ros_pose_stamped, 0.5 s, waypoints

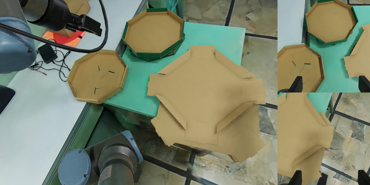R 484 -267 385, 11 18 -98, 39 -91 -12, 87. L 372 362 415, 48 -1 -88, 1 -100 1, 87. Camera 91 13 751, 35 32 -88, 37 -91 -18
right_pose: {position: {x: 0.4843, y: -0.2672, z: 0.3855}, orientation: {x: -0.975, y: -0.197, z: -0.072, w: 0.077}}
right_gripper: {position: 0.0869}
left_pose: {position: {x: 0.3723, y: 0.3617, z: 0.4147}, orientation: {x: 0.968, y: 0.006, z: 0.250, w: 0.004}}
left_gripper: {position: 0.0875}

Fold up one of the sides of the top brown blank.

right_pose: {position: {x: 0.6132, y: -0.1499, z: 0.2495}, orientation: {x: -0.890, y: -0.351, z: 0.096, w: 0.273}}
right_gripper: {position: 0.0876}
